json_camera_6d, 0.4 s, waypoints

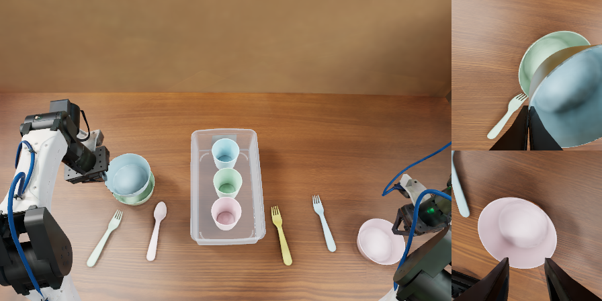R 434 192 847, -23 53 82, 95 -7 31, 35. L -311 69 878, 17 45 88, 96 -26 -5, 3. Camera 933, 2 -48 -88
{"right": {"position": [0.434, 0.192, 0.847], "rotation": [-0.221, -0.847, 0.484, 0.949, -0.072, 0.308], "gripper": 0.035}, "left": {"position": [-0.311, 0.069, 0.878], "rotation": [-0.210, -0.853, 0.477, 0.963, -0.265, -0.049], "gripper": 0.003}}

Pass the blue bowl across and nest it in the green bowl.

{"right": {"position": [0.456, 0.195, 0.856], "rotation": [-0.252, -0.844, 0.474, 0.944, -0.105, 0.314], "gripper": 0.036}, "left": {"position": [-0.309, 0.067, 0.879], "rotation": [-0.207, -0.857, 0.472, 0.963, -0.265, -0.059], "gripper": 0.000}}
